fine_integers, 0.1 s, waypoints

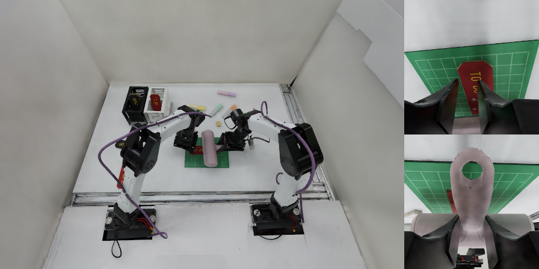R 298 -93 55, -5 34 -94, -100 -4 4, 29. L 307 47 36, -5 15 -99, 98 -20 -8, 25. Camera -110 19 852, 52 -3 -85, -4 -100 0
29810,-9338,5514,-20844,20211,4058,2945,30659,4703,3564,-23268,-18793,-872,2483

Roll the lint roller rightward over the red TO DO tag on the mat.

31090,-7594,5314,-20525,20138,3686,0,31513,5866,3964,-22959,-19325,-1803,2419
